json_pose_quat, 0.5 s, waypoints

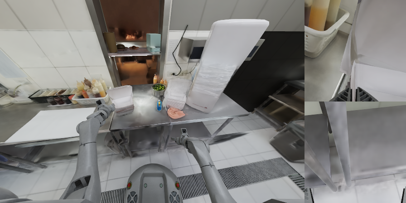R 452 -237 -133, 52 -2 -85, -1 -100 2, 119. L 650 396 125, 86 16 -48, 34 -89 31, 5. Camera 63 23 689, 75 -1 -66, 0 -100 1
{"right": {"position": [0.452, -0.237, -0.133], "rotation": [0.009, 0.963, -0.002, 0.271], "gripper": 0.119}, "left": {"position": [0.650, 0.396, 0.125], "rotation": [0.044, 0.827, 0.233, 0.510], "gripper": 0.005}}

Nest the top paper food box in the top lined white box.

{"left": {"position": [0.650, 0.395, 0.132], "rotation": [0.044, 0.827, 0.232, 0.509], "gripper": 0.000}}
